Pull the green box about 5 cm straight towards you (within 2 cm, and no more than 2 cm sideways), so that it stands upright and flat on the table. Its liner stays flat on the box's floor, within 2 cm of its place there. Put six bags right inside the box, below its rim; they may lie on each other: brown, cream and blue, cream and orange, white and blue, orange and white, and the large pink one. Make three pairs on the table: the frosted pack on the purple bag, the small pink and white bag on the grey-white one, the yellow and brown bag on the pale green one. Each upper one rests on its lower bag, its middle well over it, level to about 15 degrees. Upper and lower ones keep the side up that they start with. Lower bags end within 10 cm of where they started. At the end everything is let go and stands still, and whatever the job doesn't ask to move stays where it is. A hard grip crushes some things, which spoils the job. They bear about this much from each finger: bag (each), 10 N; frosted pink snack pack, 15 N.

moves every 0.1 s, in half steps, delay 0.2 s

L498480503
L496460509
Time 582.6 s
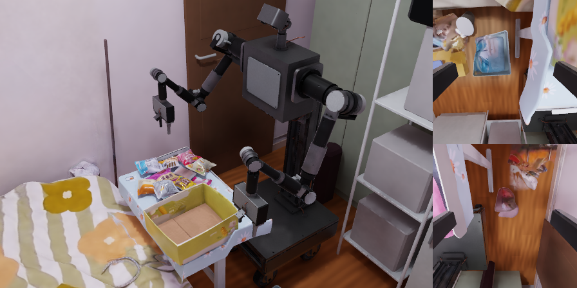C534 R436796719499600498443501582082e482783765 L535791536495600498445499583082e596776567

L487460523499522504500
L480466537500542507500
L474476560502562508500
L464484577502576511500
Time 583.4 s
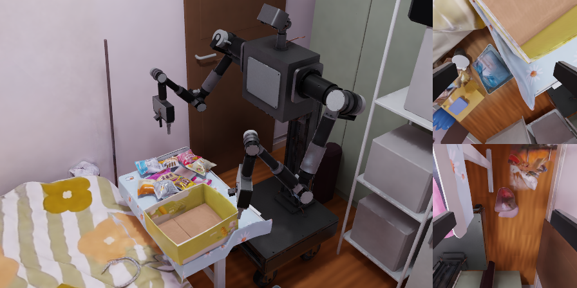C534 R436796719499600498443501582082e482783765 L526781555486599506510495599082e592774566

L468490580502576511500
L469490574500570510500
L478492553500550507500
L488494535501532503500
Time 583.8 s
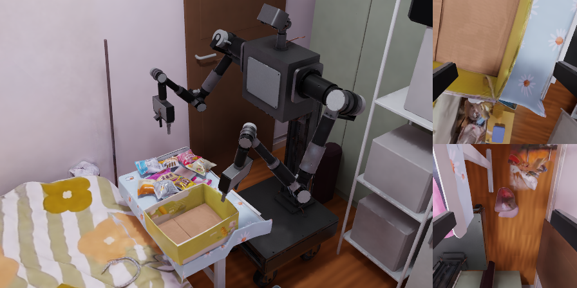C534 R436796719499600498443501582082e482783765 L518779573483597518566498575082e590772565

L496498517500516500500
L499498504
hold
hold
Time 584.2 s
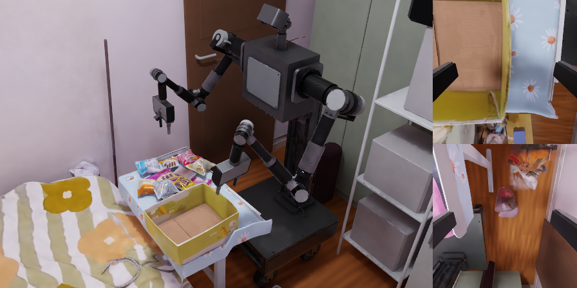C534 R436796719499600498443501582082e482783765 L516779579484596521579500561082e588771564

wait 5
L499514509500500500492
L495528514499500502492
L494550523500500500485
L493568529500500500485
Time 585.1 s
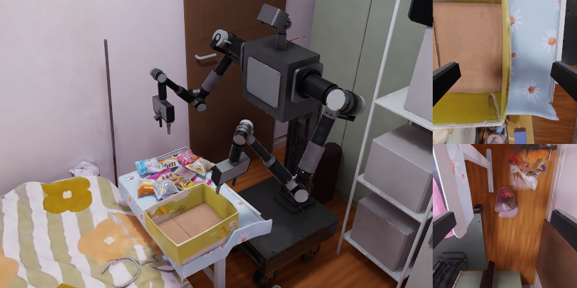C534 R436796719499600498443501582082e482783765 L515780580484596521580500561076e588771565

L493570524500500500485
L494566520501500498485
L495550514499500497485
L498536511500500500485
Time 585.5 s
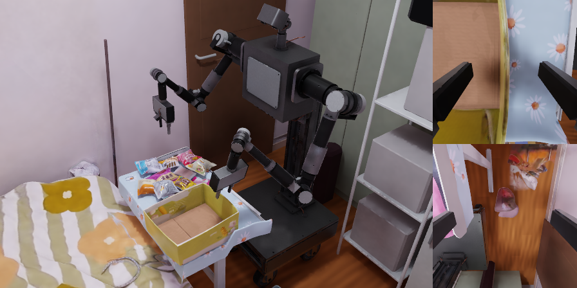C534 R436796719499600498443501582082e482783765 L512793585483596521579501561053e594776568

L499518504500500500485
L502504501501500498485
L499500502500500500485
L500500500500500500485
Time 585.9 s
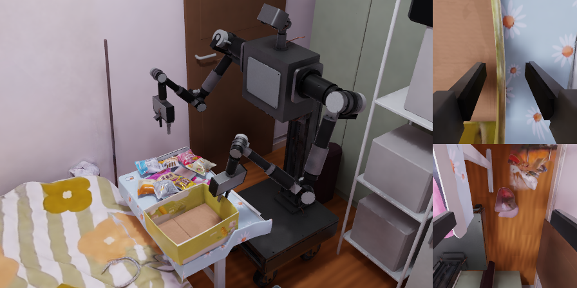C534 R436796719499600498443501582082e482783765 L512800587484596521579500561030e597778570

L500500500500500500487
L500500500500500500490
L502500501500500500493
L500500500500500500495
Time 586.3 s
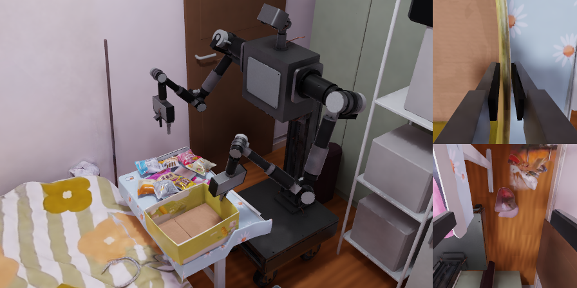C534 R436796719499600498443501582082e482783765 L512800587483596521580501561007e597778570

hold
hold
L500502500500500500514
L500500500500500500496
L500500500500500500490
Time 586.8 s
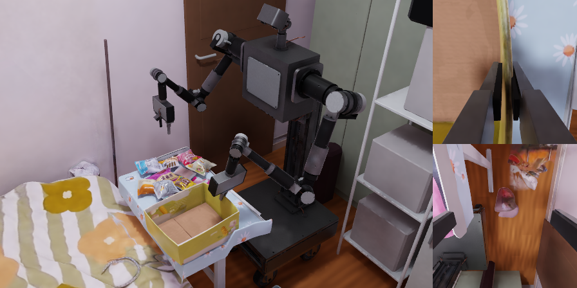C534 R436796719499600498443501582082e482783765 L512799587483596521580501560010e596778570

hold
hold
L508500506500500500496
L517500511
L525500520
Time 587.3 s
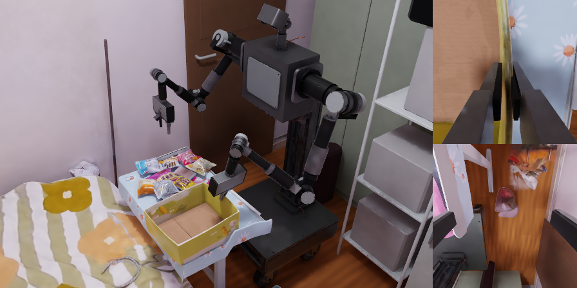C534 R436796719499600498443501582082e482783765 L512799587483596521580501560005e597778570

L532500524
L532500524
L531500521
L525502517
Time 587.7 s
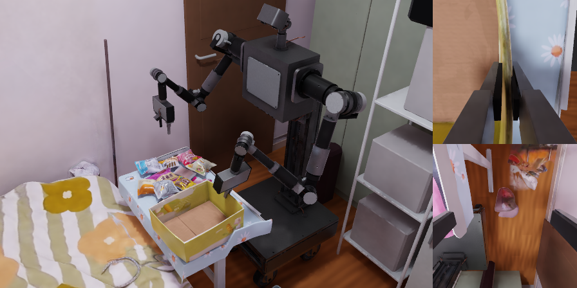C534 R436796719499600498443501582082e482783765 L517799591483596521580501560005e600780572

L515502513
L509500508500498500530
L502498508502498501530e480518597
L498500511503500502510e494504530
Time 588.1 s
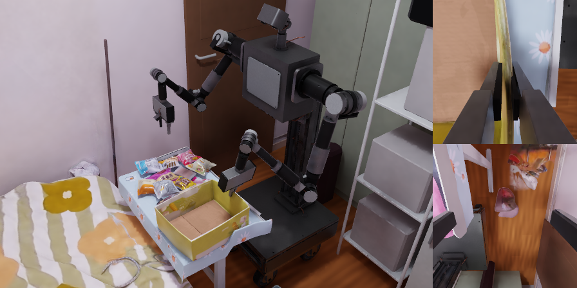C534 R436796719499600498443501582082e482783765 L522799593484597520580501560015e601784580

Le502500497
hold
hold
Le503498485
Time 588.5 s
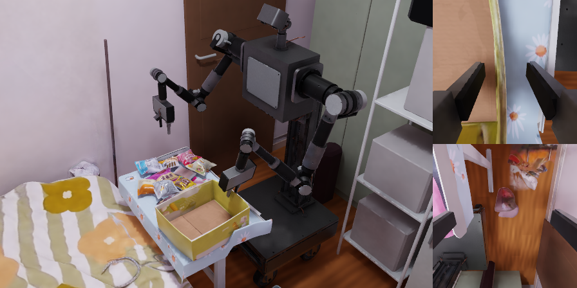C534 R436796719499600498443501582082e482783765 L522799594484597521579500561035e599786592

Le502498482
Le502498482
Le502498482
Le503498481
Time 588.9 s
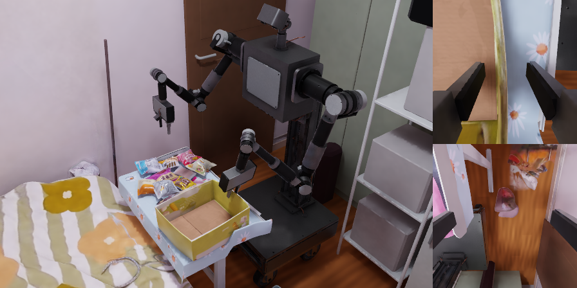C534 R436796719499600498443501582082e482783765 L523800594484597520579500561035e599786594

Le503498481
L500480500
L500464500
L489444509e429472583
L483432508
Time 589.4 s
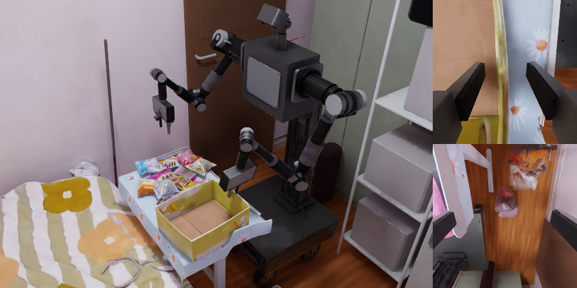C534 R436796719499600498443501582082e482783765 L523797593485597519580501560035e594785600

L448454508500500500508e445472477
L418480507498502499508e454474454
L397494505494504498512
L379498507494504498511
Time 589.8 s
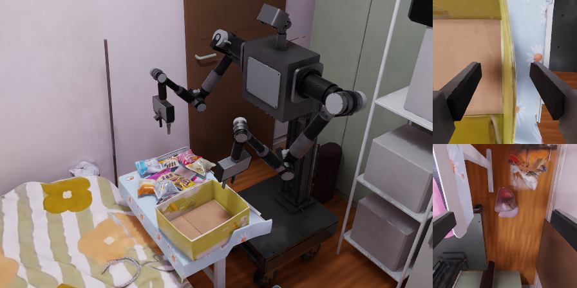C534 R436796719499600498443501582082e482783765 L515787596485597521580499561042e580778608

L374498511495504497513e432444444
L374496511495502497510e432436432
L376496505495502497512
L373494508495502497510
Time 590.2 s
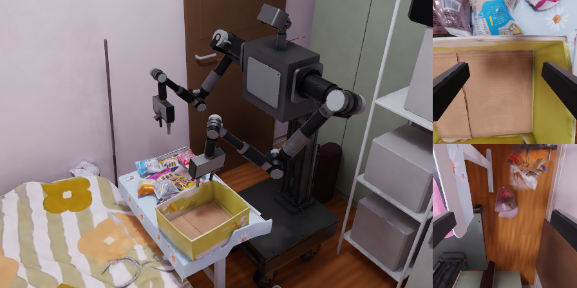C534 R436796719499600498443501582082e482783765 L489787598487597518581500558062e567768600

L390518510495504497511e438418460
L405542508497504498509e453428456
L445564496
L477584499
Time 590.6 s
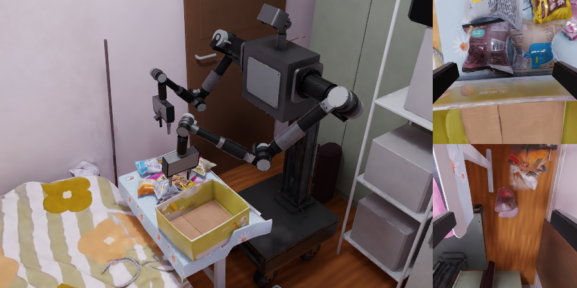C534 R436796719499600498443501582082e482783765 L463790601489598516583500556081e553753592

L493566500e506500473
L503542499e507498464
L503520495
L501506498
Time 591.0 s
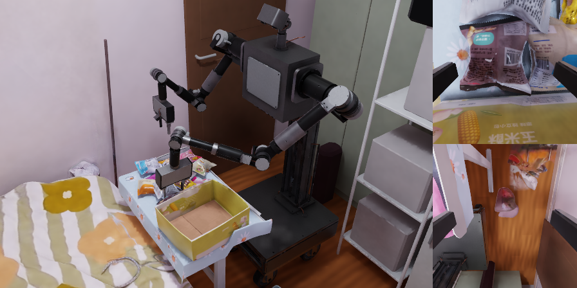C534 R436796719499600498443501582082e482783765 L458805601490598516583500556082e552750588

hold
hold
L494512501
L489526502
L491538503498502499495
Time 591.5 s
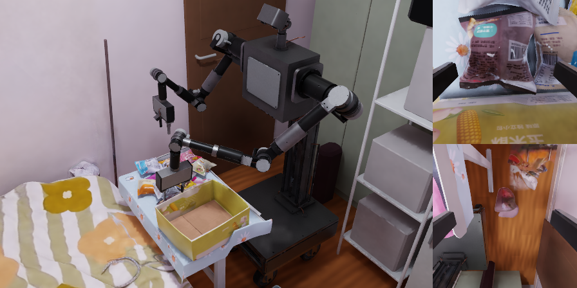C534 R436796719499600498443501582082e482783765 L458807600490598515583500556082e552750586

L492546509498502499495e495486482
L497536508500500500495e496486473
L498522499498502499495
L499512497498500499495
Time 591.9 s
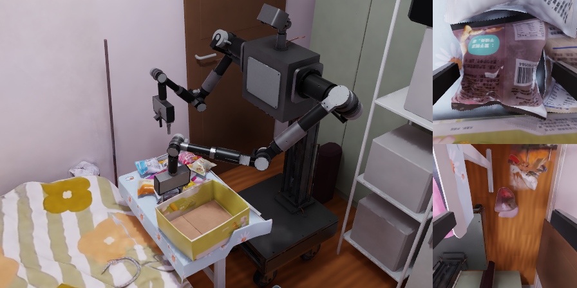C534 R436796719499600498443501582082e482783765 L455815603490598515583500555077e551748585

L501502498500500500495
L500500500500500500495
L498500499500500500495
L500498500500500500495
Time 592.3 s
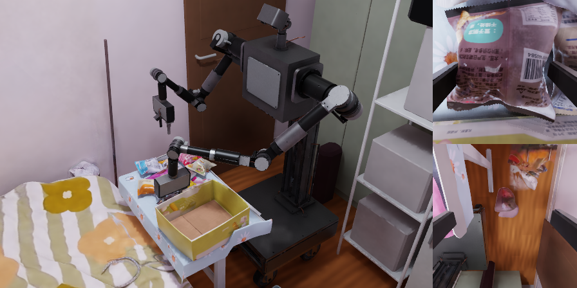C534 R436796719499600498443501582082e482783765 L456817601490598514583500555071e551747584

L500500500500500500495
hold
hold
hold
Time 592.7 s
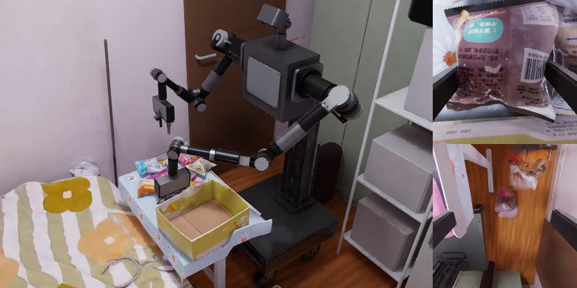C534 R436796719499600498443501582082e482783765 L456817601491599514583500556065e551747584

L500484500
L500468500
L498442499
L498422499e491468467
L497400501e485456461
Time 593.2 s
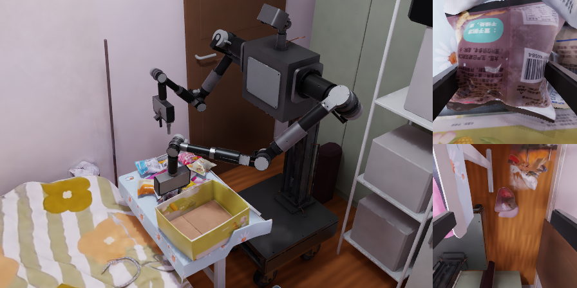C534 R436796719499600498443501582082e482783765 L456812602491599515583499555065e550746583

L497386493
L495396497
L496414499
L498440499e490462476
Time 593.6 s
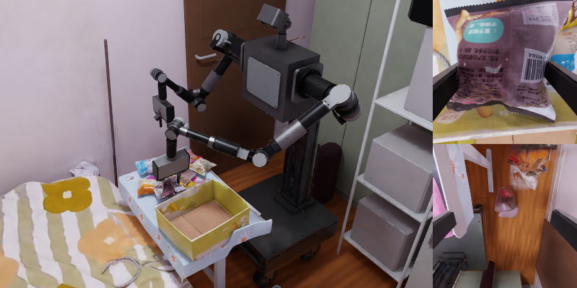C534 R436796719499600498443501582082e482783765 L456794602491599515583499555065e548739578

L497462501e494466474
L499482494
L499496497
hold
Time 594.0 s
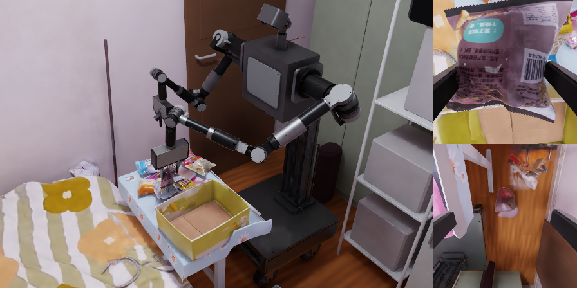C534 R436796719499600498443501582082e482783765 L455779602490598515583500555065e546731574

hold
L507500483
L515500467499498502500
L533500438498496503500
L546500415498494503500
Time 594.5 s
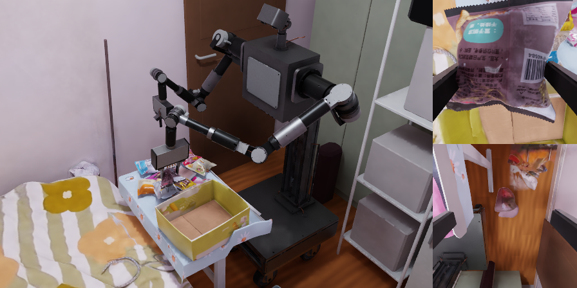C534 R436796719499600498443501582082e482783765 L456779600490598515583500555065e547731571

L552502398498494503500e557520423
L554502392498494503500e562518423
L556500386496494502500
L559502385498494503500
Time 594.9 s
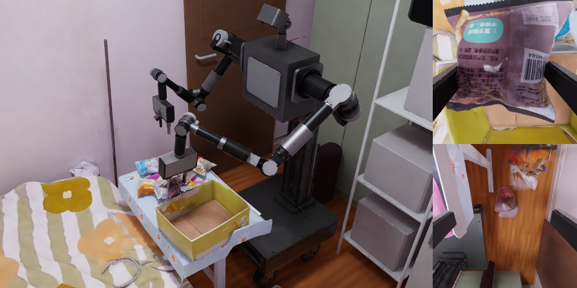C534 R436796719499600498443501582082e482783765 L464778584487598513582503558065e555736560

L557508391498492503500
L556516393498492503500
L542548417
L530580445
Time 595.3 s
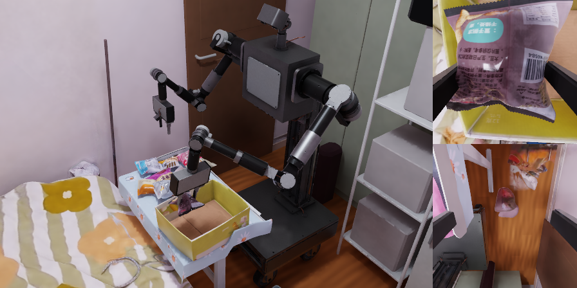C534 R436796719499600498443501582082e482783765 L478779557484598510578507562065e571740545

L517602475
L507616493e528554524
L504600501e518546527
L507578504
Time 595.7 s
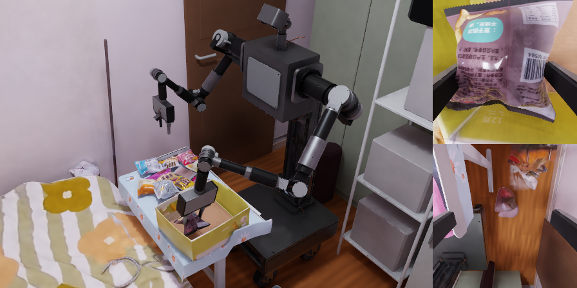C534 R436796719499600498443501582082e482783765 L483796547482598509577508563065e580747542

L503550502
L502532501
L500516500499500502511
L500504500499500502511
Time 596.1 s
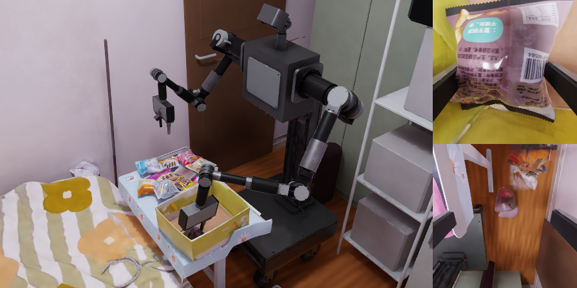C534 R436796719499600498443501582082e482783765 L483811547483598509577507563065e583753545

hold
hold
hold
hold
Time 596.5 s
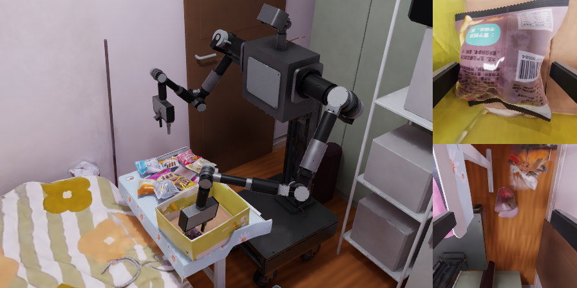C534 R436796719499600498443501582082e482783765 L483812547482598509577508563076e584754546

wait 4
L502482501
L500462500
L500426500
L499396502
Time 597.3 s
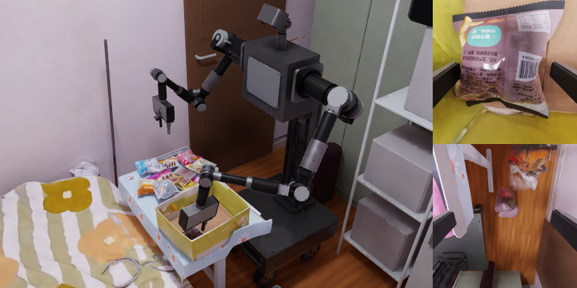C534 R436796719499600498443501582082e482783765 L484812548483598509577508563076e584754546

L491402530
L488414560501502498500
L486452599504506498500
L482482626503506499500
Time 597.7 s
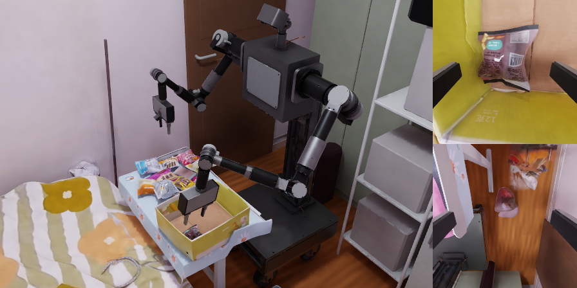C534 R436796719499600498443501582082e482783765 L484791551483598509577507563076e579748544

L484498637504506498500
L486502638507506497500e457524570
L485502640506508499505e457522575
L483502639506508499505
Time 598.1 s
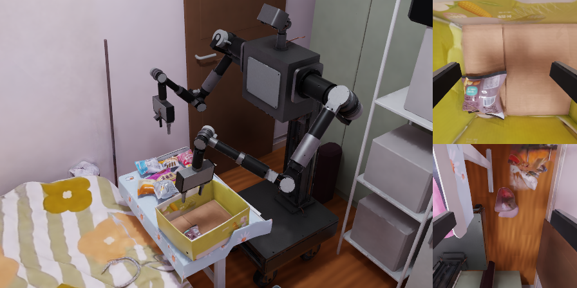C534 R436796719499600498443501582082e482783765 L480787578485598512579504561076e570749554

L486520624505506496500
L489538613504506498500
L495568572
L498590535
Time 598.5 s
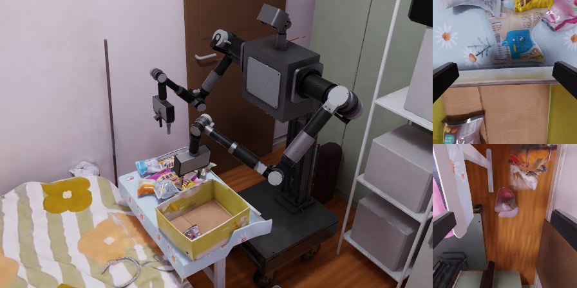C534 R436796719499600498443501582082e482783765 L477789605487598517582501557080e563753568

L504574512
L505548503
L502522501
L502506501
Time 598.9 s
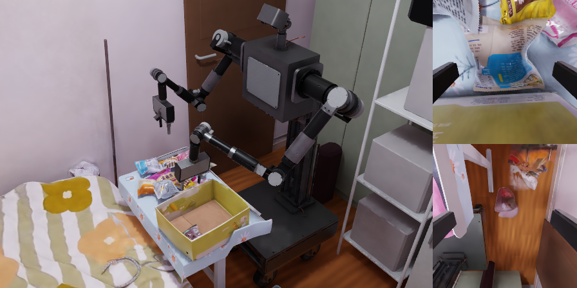C534 R436796719499600498443501582082e482783765 L476805614488598518583500556080e565759574

hold
hold
L500514500
L500528500
L498540503501500498495
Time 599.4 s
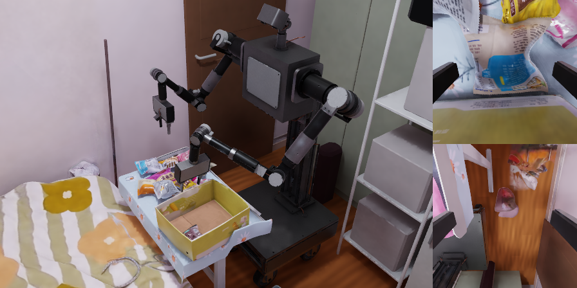C534 R436796719499600498443501582082e482783765 L476806614487598518583501556080e565760574

L498546506501500498495
L499536504500498500495
L499524504500500500495
L499512502500500500495
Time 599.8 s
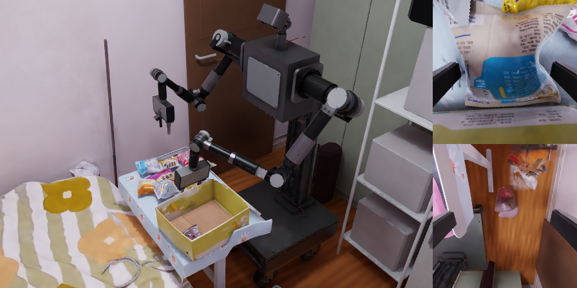C534 R436796719499600498443501582082e482783765 L475815613488598518583500556076e567761575

L500502500498500499495
L500500500500500500495
L499500502500500500495
L500500500500500500495
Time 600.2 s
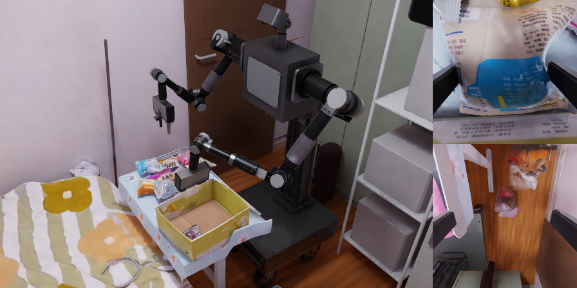C534 R436796719499600498443501582082e482783765 L476817614488598517583500556069e567762575

hold
hold
hold
L500484500
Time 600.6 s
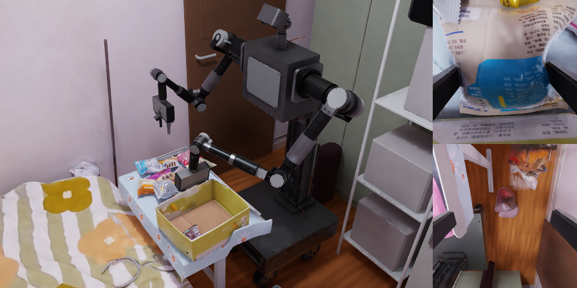C534 R436796719499600498443501582082e482783765 L475818614488598518583500556065e567762575

L500468500
L498442499
L498422499
L496400499
L497386501
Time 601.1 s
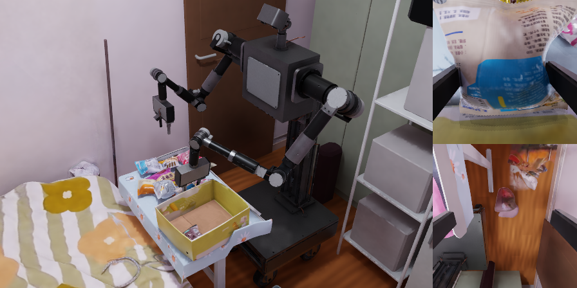C534 R436796719499600498443501582082e482783765 L476809614489598517583499556065e565760574

L494396501
L496412499
L497440501
L497462501
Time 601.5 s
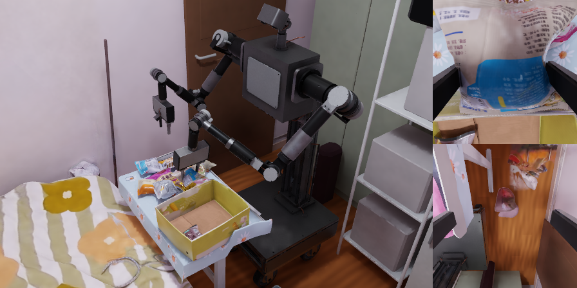C534 R436796719499600498443501582082e482783765 L476787614489598517583500556065e559752573

L497482501e493482486
L498494499e497488486
hold
hold
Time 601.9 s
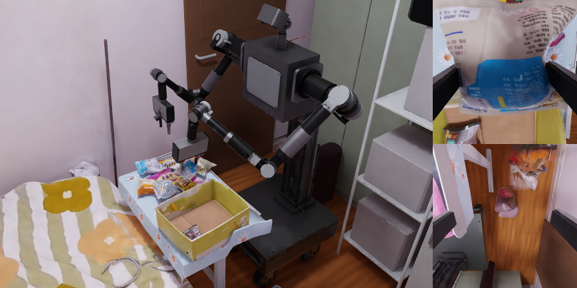C534 R436796719499600498443501582082e482783765 L475779615488598518583500556065e556748573

hold
L498502482
L494500462499498502500
L489498430498494503500
L486500403498494503500
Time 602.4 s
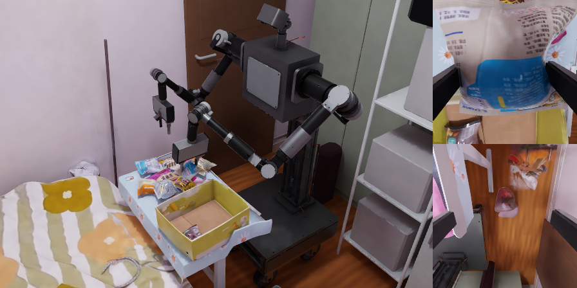C534 R436796719499600498443501582082e482783765 L475779612488598518583500556065e557747570

L484500385496494502500e520476441
L482498377496492502500e520474441
L483502375497492505500
L484510378497492505500
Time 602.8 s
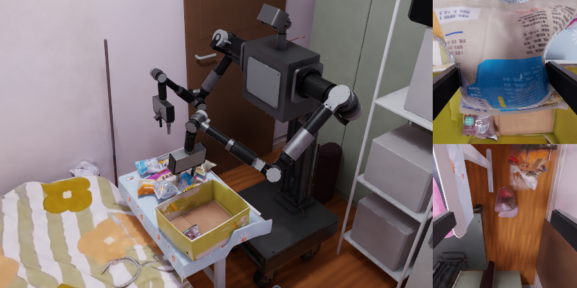C534 R436796719499600498443501582082e482783765 L472780591485598515580503560065e560744561

L489544406498494503500
L493574435
L500602468
L503618492
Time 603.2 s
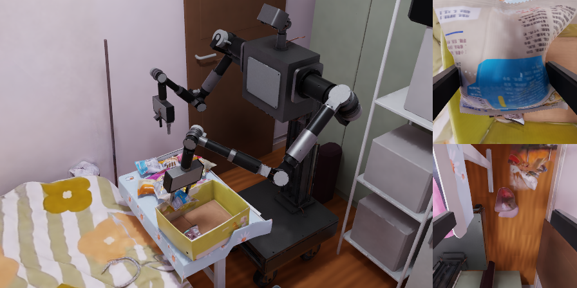C534 R436796719499600498443501582082e482783765 L468783570480597512577508563065e565742553

L504602501
L504580501
L503552502
L503532502
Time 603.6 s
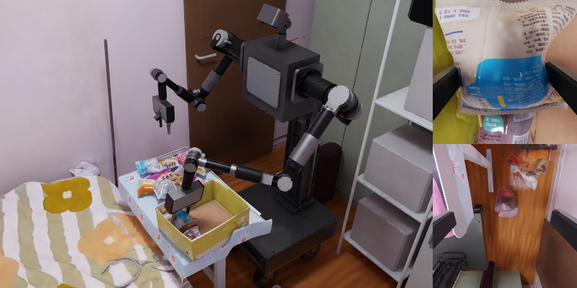C534 R436796719499600498443501582082e482783765 L468808565481597512577507564065e569750554

L502514501500500500511
L502504501498500499511e499506509
hold
hold
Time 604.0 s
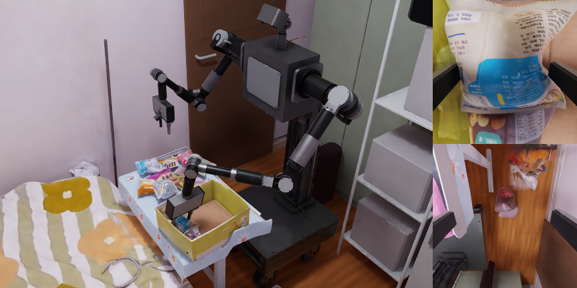C534 R436796719499600498443501582082e482783765 L469813565481598512577507564075e570752556

hold
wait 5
R500500483499502502500 L500482500
R498500464498506506500 L498464499
R496498435496510509500 L498434499
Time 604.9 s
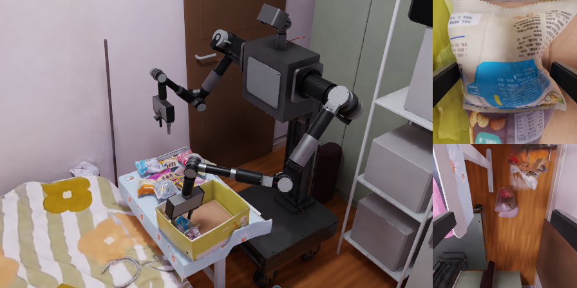C534 R436796718499600498443501582082e482783764 L469813565482598511577507563076e570752556

R496498410497514512500 L498408499
R496498388494516515500 L517400485
R495498376493516517500 L541404475
R495498371493518517500 L572438457
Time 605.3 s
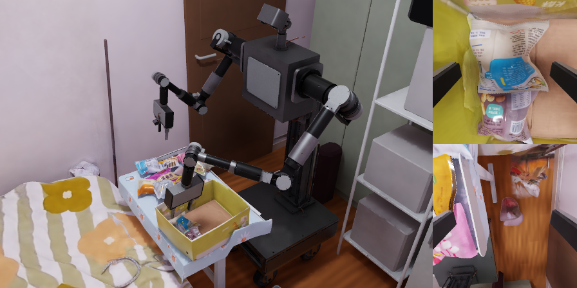C534 R435796703490599496452499588082e485783754 L470798566482598512577506563076e569748554

R495498371493518517500 L597470443
R498498371493518517500 L610488437
R495498371493518517500 L613492437e596532461
R497496372495516518500 L613494437e597528467
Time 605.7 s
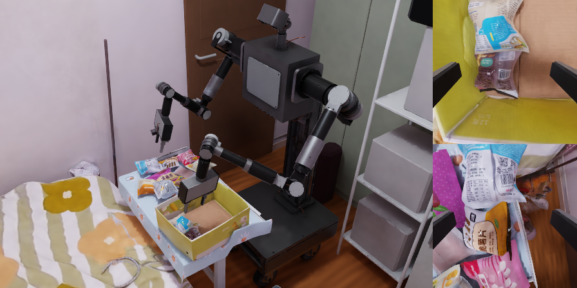C534 R433796676475597494466497594082e489780737 L486785556481598512577507563076e580749544

R497494372495516518500 L612496438
R498500375494518515500 L614496435
R496502381494518515500e492456437 L614494435
R499526412497512512500e486472467 L601494443
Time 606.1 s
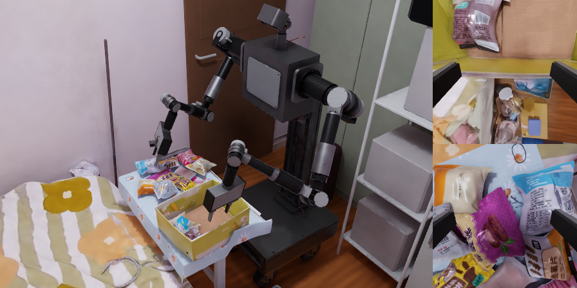C534 R431795648461592494481498598082e493774721 L511783543481598512577507563076e601753536

R495550446499506509500 L587496450
R501548474 L562498465
R503538495 L540498476
R500520500e486502510 L518500488e512506503
